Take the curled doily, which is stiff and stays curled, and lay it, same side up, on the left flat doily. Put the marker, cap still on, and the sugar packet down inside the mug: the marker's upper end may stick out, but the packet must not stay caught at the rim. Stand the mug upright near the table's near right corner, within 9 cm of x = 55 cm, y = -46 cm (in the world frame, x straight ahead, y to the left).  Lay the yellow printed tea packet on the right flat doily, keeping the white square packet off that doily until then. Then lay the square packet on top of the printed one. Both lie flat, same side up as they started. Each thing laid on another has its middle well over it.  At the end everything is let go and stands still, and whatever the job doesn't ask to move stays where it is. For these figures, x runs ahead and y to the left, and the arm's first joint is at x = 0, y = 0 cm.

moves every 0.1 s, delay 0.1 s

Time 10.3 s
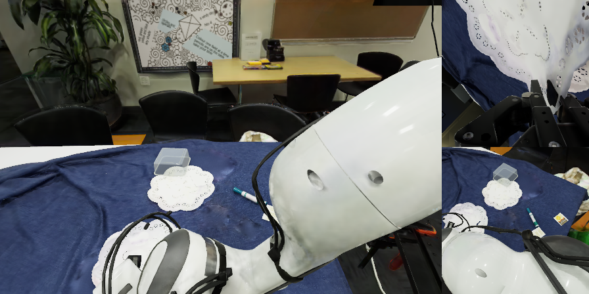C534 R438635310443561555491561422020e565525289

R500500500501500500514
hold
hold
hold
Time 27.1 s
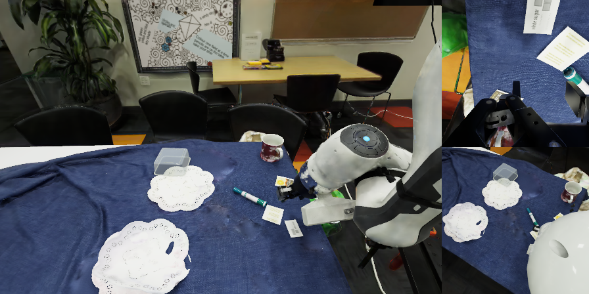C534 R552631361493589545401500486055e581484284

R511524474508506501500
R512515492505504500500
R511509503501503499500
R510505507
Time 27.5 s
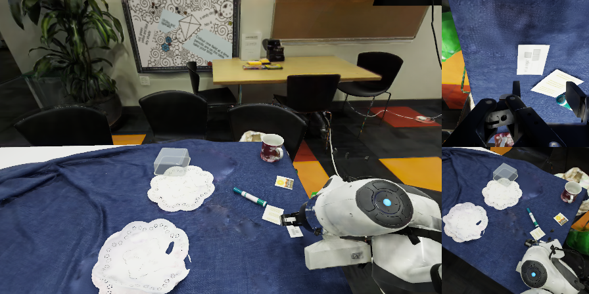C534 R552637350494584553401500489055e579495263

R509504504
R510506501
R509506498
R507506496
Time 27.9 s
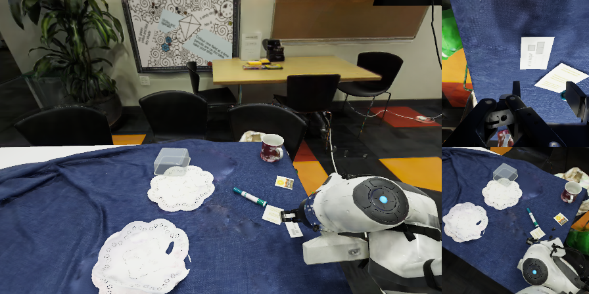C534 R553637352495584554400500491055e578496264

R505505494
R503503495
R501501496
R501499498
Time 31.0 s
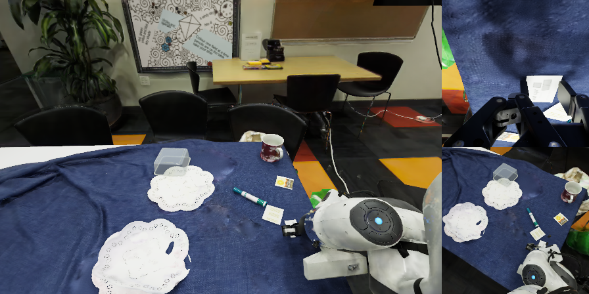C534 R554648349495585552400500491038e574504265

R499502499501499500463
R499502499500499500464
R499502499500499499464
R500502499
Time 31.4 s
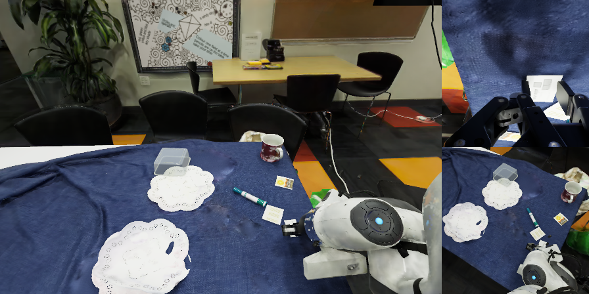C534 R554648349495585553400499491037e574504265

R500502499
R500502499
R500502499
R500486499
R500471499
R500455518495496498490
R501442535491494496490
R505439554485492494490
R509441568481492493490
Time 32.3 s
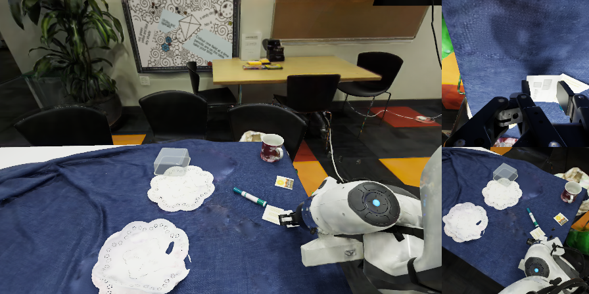C534 R551640356493585552401500487037e576497272

R509445576478491494490
R506448578479491495490
R501459551484492497490
R497464548486491497490
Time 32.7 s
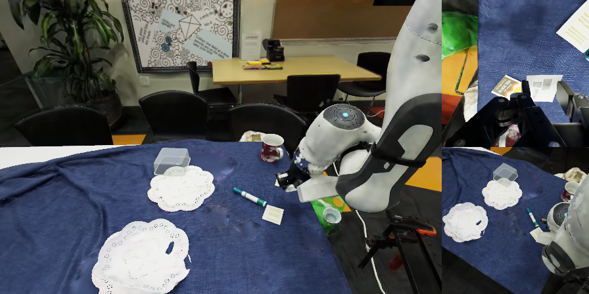C534 R554628381496593536402503481037e585479305

R496477523489491497490
R496480533488490495490
R499479549486489494490
R501476568484488493490
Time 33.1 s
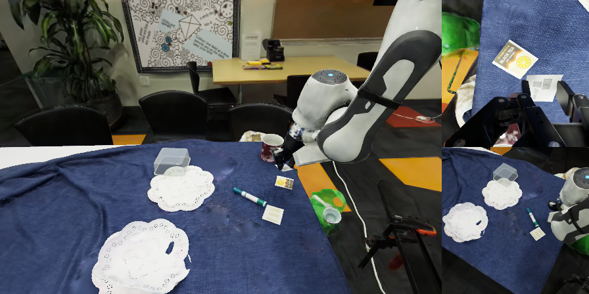C534 R553622394495597525403501475037e599473323

R503474582484488494490
R502477586483488494490
R497488581483488494490
R492498576483488495490
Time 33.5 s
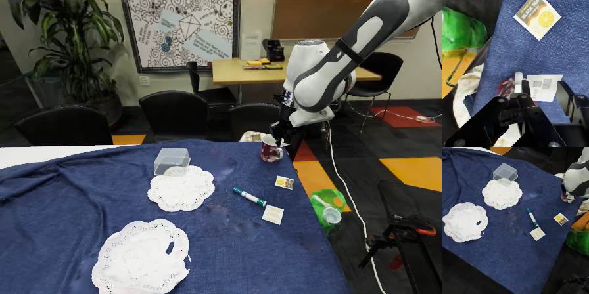C534 R556613419499599510406502467037e609476338

R488510565484489496490
R488516556486490496490
R489516536490492497490
R489512519494494498490
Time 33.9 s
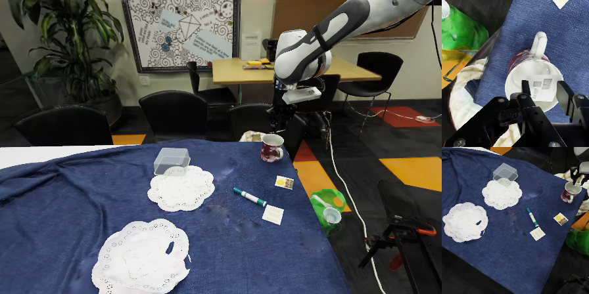C534 R556613439502600497409500459037e610489351

R490506506496496498490
R492499498496496498490
R495495495497497498490
R498494495497497498490
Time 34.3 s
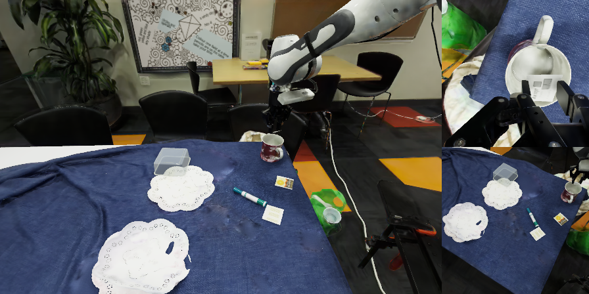C534 R554616444502600494410499457037e609497355

R499496495498497498490
R500498496
R500501497
R501502498
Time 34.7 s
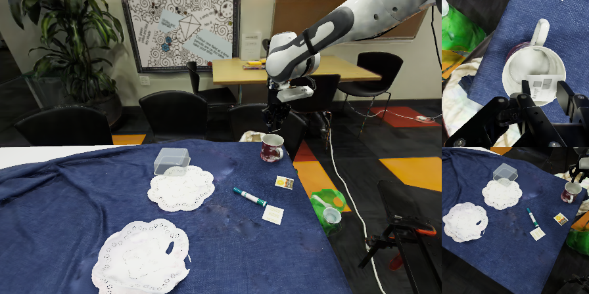C534 R553615443503600492411499455037e608498355

R502502500
R503501501
R503500501
hold
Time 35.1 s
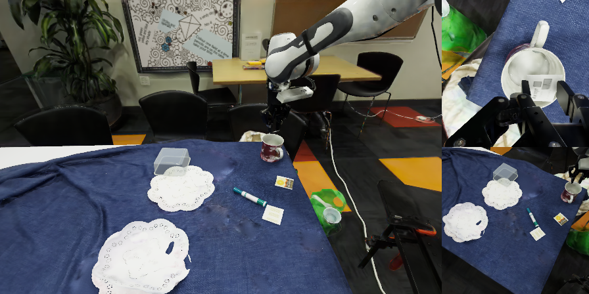C534 R553615442504600492411500455037e608498355

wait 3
R502512500
R505525499
R504536500
R502543501
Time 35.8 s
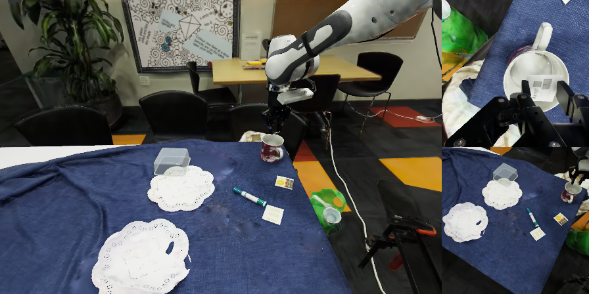C534 R555619442505599491411500455037e607500356

R500542502
R498538504
R496529506
R495522507502501502490
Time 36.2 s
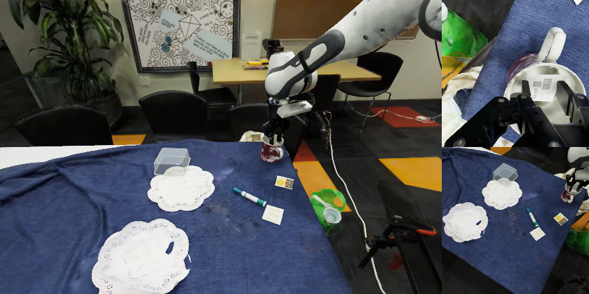C534 R556630440506599490411501455037e606505357

R495513508502501502490
R496507507502500502490
R496503507
R496502506
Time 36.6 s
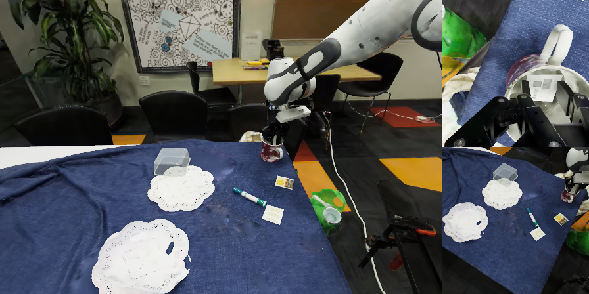C534 R556634441505599490411500455037e606508358

R496502506
R497503505
R498503504501500502514
R498502503501501501509
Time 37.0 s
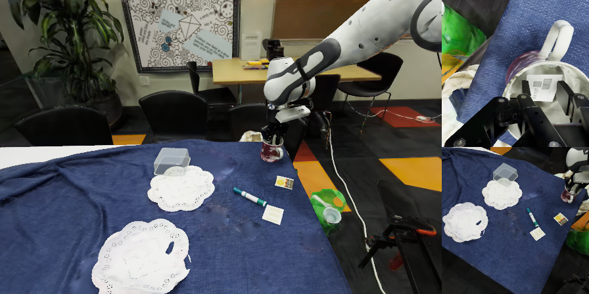C534 R555634442504600491411500455037e606508358

R499501502501501501509
hold
hold
hold
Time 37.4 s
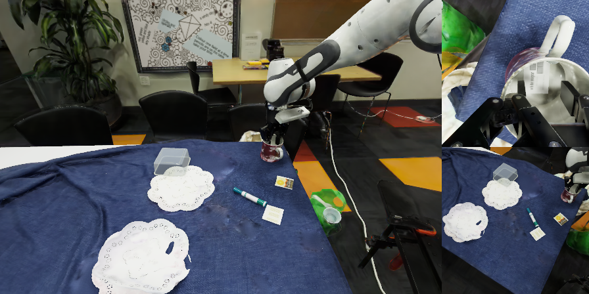C534 R555634442504600493411500455045e606509358

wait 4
R500500498
R500488498
R500476498
R499459496499499499500
R500445493
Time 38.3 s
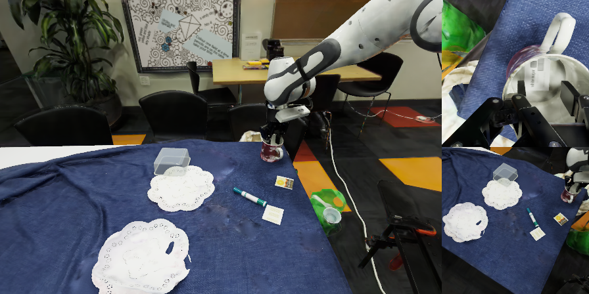C534 R554632444503600493411500455045e606507358

R489451471495494496500
R479462449492490494500
R468483430491485492500
R464500422491483491500
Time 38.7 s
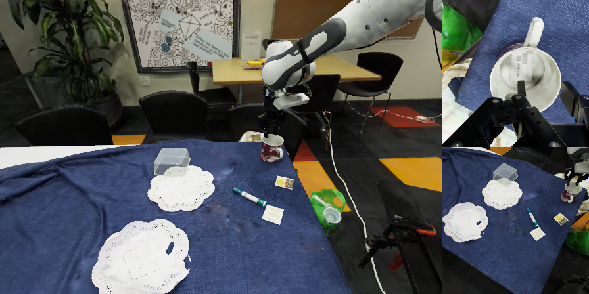C534 R549620439503599490412498452045e605501355

R465512421492481489500
R468517425492481489500
R470521431493481489500
R471524435493481489500
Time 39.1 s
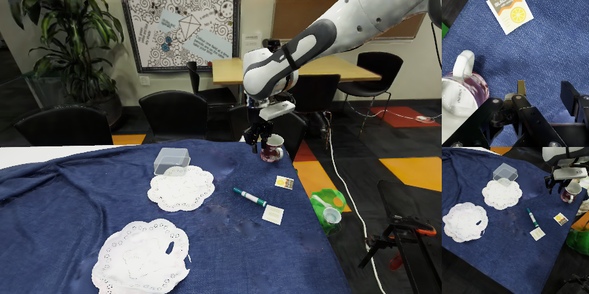C534 R534623415512598482421498438045e597501349

R473527441494482490500
R472528447494483490500
R476526457495484491500
R480525466496486492500
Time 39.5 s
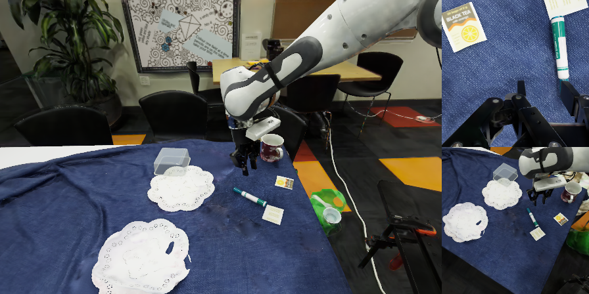C534 R523631394521595477431498427045e590506344

R489516483498489494500
R497508496499493495500
R503501505500495496500
R505497508500496497500
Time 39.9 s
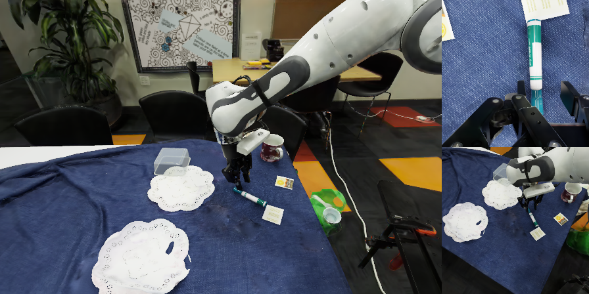C534 R518637386526593476437498423045e585513342

R505497507500496497500
R506497506500496497500
R505499504500497497500
R503500502
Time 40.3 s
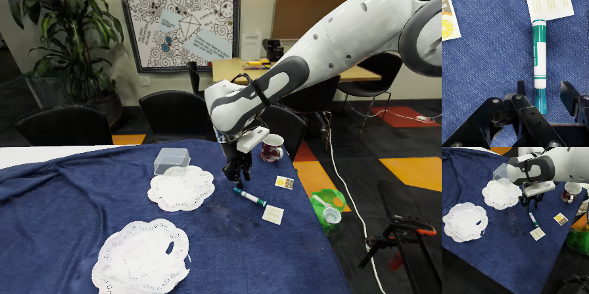C534 R519636387528593477439499421045e585514342

hold
hold
hold
hold
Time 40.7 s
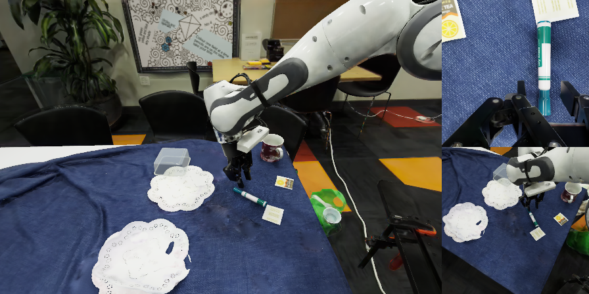C534 R520637388530593477440500420045e585515342

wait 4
R500509494
R501518488501502500500
R502528487
R503534489
R502532493
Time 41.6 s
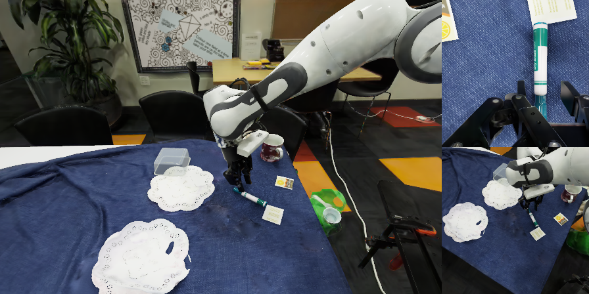C534 R520641385530592476440499420045e584517342

R501526496502502501500
R499516498503502501500
R497508500503502501500
R496504501503502501500
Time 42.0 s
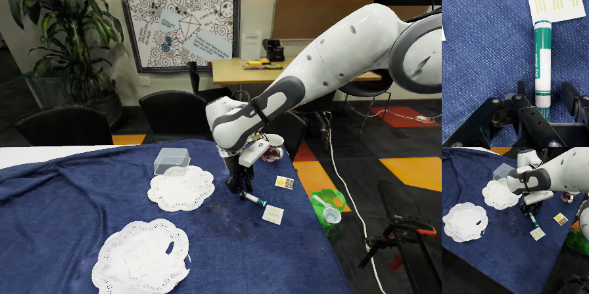C534 R521648383531592475440498420045e584520342

R496502502503502501500
R496502502503502501500
R496502502503502501500
R498502501503502501460
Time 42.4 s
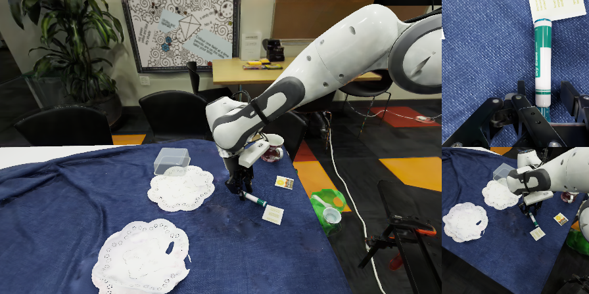C534 R521648383530592475440498420045e584520342

R499502500502502500460
R502502499501501500460
R503501499501500499468
R503501500501500499478
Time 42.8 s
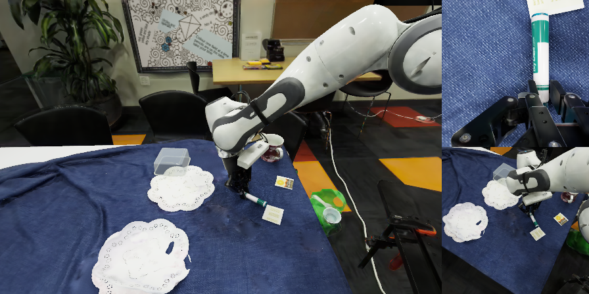C534 R520648384529593477439499421017e584520342

R503501499500500500484
R503501499500500500484
R503501499500500500484
R503500499
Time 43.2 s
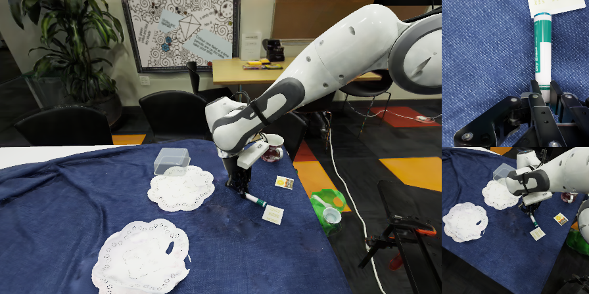C534 R520648384529593477439500421017e583520342

R503500499
R503500499
R502501499
R501486499
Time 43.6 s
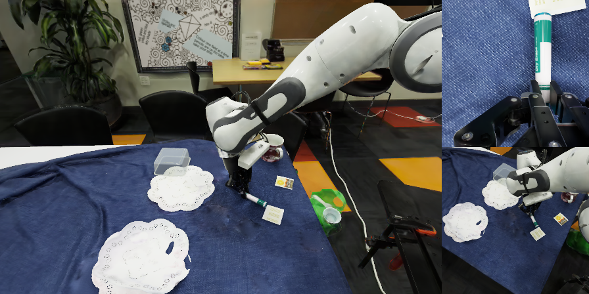C534 R520648384529593478439500421017e584519342

R501472499
R504454509505501506490
R506437520511502513490
R516428536516504519490
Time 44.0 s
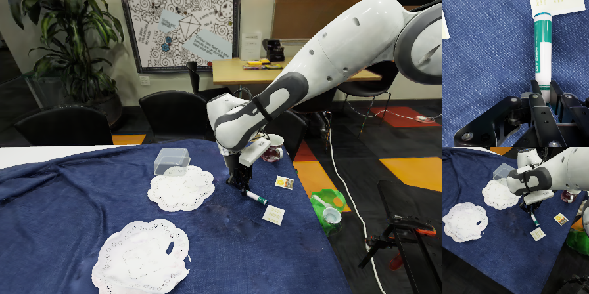C534 R520644386526595481439501421017e585513341

R528424544519505522490
R538428551520505524490
R543435553521505525490
R543442554522503525490
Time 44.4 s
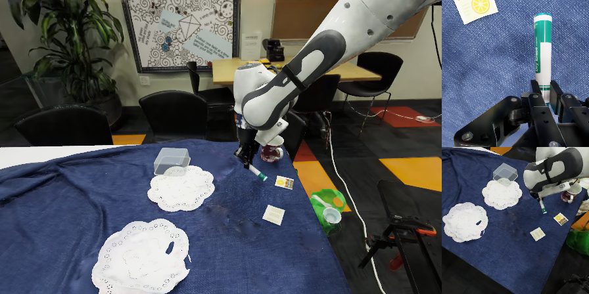C534 R524626404503600502433503426017e595491340

R540446555523501525490
R537451558523501524490
R534454561523501524490
R530461562522500523490
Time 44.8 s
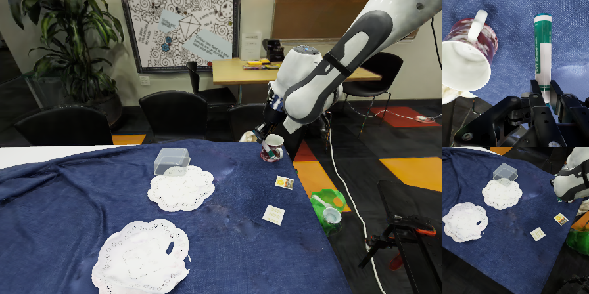C534 R538612423477593527427503431017e608479341

R526466563522500523490
R520478558519500520490
R514490554517499518490
R503498538511498512490
